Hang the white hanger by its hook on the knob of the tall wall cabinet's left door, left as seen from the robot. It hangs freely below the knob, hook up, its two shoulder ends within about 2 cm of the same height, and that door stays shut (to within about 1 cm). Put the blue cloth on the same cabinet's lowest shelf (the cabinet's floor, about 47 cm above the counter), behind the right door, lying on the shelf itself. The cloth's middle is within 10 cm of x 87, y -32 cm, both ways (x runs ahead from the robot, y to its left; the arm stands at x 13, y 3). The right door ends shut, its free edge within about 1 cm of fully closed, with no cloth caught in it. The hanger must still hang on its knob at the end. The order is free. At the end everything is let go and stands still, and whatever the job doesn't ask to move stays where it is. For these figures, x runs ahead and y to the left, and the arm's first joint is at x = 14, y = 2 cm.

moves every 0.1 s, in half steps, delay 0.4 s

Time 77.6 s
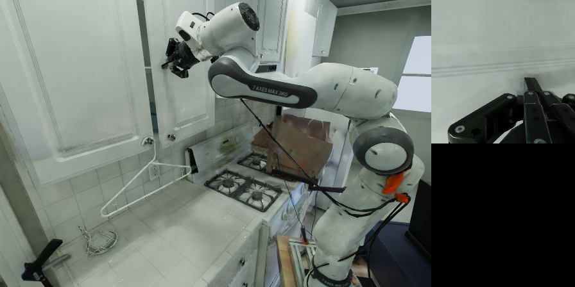C521 R453502438426532559527595482001e599541369

R474488512501502509499
R474488512501502509499
R474488512501502509499
R479490511499502508499
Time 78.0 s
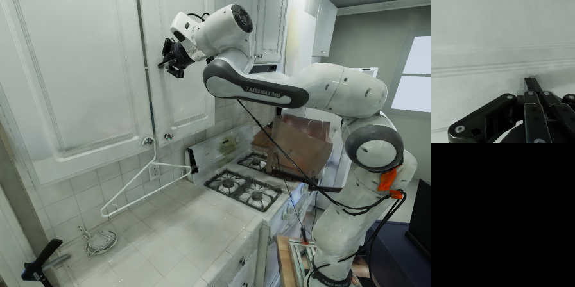C521 R450502440426531559525595482001e596541371

R482490508499500508499
R488490504499500508499
R491490501499500508499
R494490500499500508499
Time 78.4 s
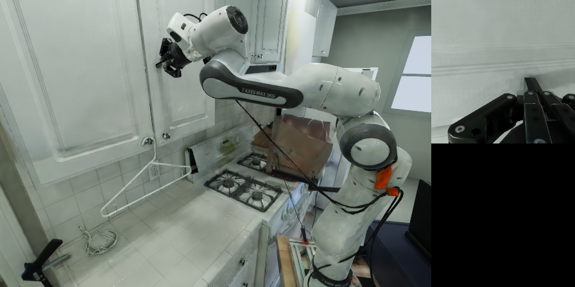C521 R447501442426530560525595483001e593541373

R494492500499502508499
R494494500500502506499
R496496500
R497498501
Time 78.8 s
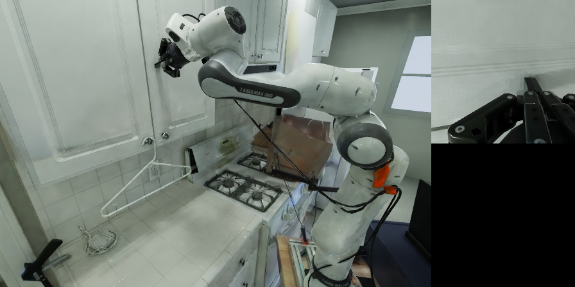C521 R446501442426530560524595483001e592541374

hold
hold
hold
hold
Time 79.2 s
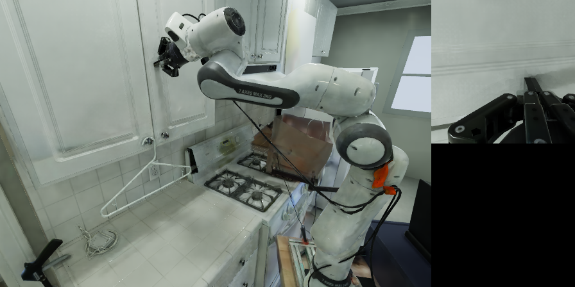C521 R446500442425528560521596482001e592541374

R522500481500500500528
R547500462500500500528
R552502458500500500526
R569508449499500497540
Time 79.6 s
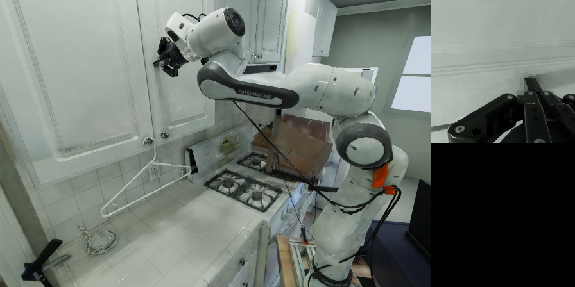C521 R446500442425527560521596482001e592541374

R577514448500500496538
R578518453500500496529
R565520465500500496521
R560522471500500496540
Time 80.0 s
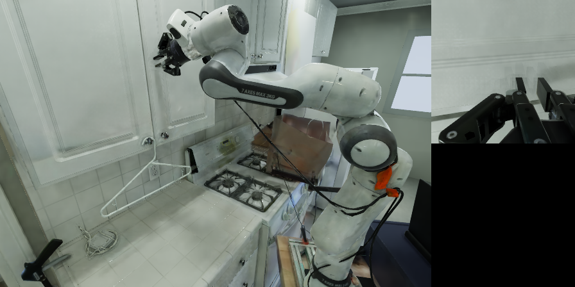C521 R448498439425526560520596483025e594541371

R552524477500498496533
R549522478500498496529
R545520478500496496524
R541518481500496496515
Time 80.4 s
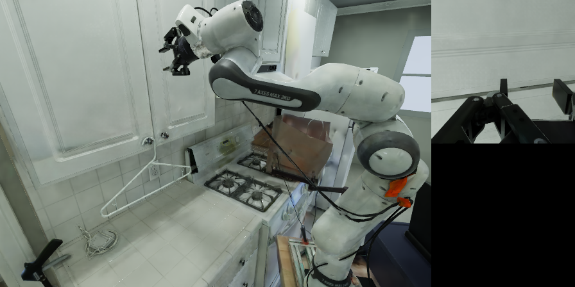C521 R455497432425526561519597483057e600542364

R539516483500496496507
R538516484500496496500
R536516484498496495500
R534516485498496495500
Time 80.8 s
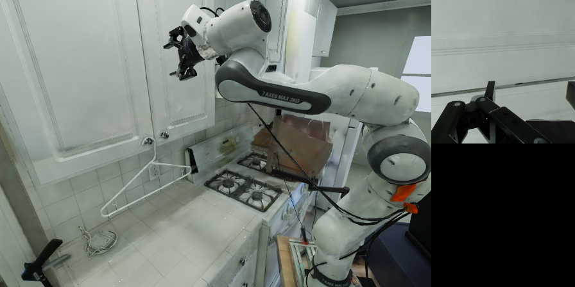C521 R459498430426526562519597483084e604542361

R530518488498496495500
R526518493498496495500
R523518496498496495500
R520518497498496495500
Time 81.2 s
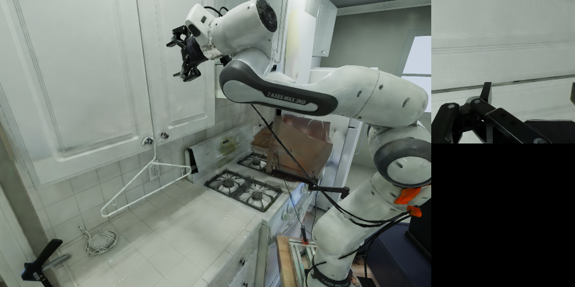C521 R462498428425525562519597483088e606543359

R520518497498496495500
R519516494498496495500
R519512494
R515510495
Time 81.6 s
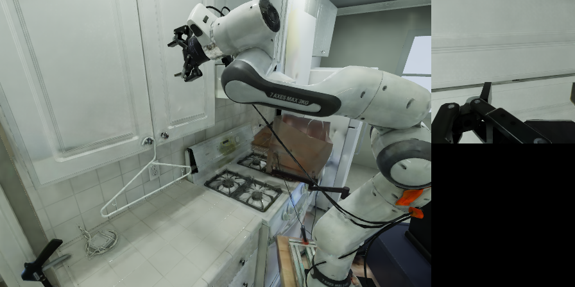C521 R463498427425525562519597483088e607543358

R508508497
R503506499
hold
hold
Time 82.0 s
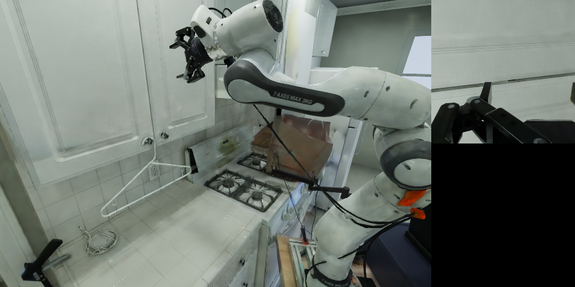C521 R464499427425527560520596483088e609543357

hold
R497498501
R497498501
R497498501
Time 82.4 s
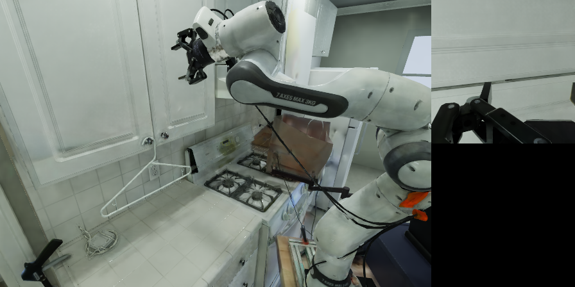C521 R465500426425527560521596483088e610544357

R497496501
R497496501
R497496501
R497496501
R497496501
R497496501
R496496500
R496498500
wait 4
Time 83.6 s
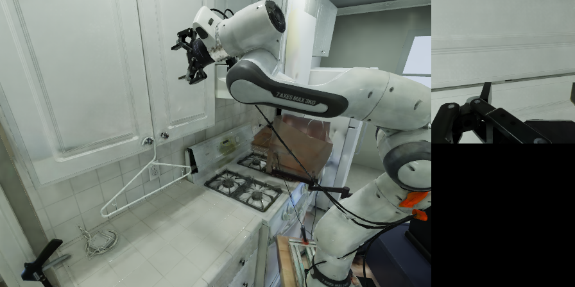C521 R465500426425528560521596482088e610544357

hold
hold
hold
hold
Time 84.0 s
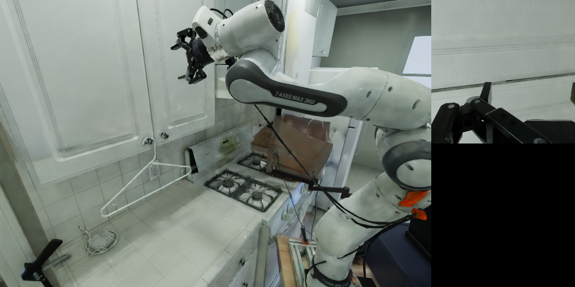C521 R465500427425528560521596482088e610544357

done
